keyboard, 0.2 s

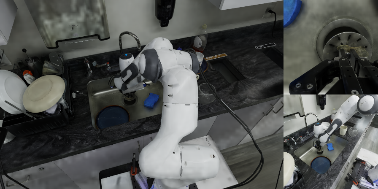R -90 971 812, 0 100 0, -96 0 -28, 13. Camera 868, 0 76 65, 100 0 0

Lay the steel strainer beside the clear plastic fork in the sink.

> w1 x13
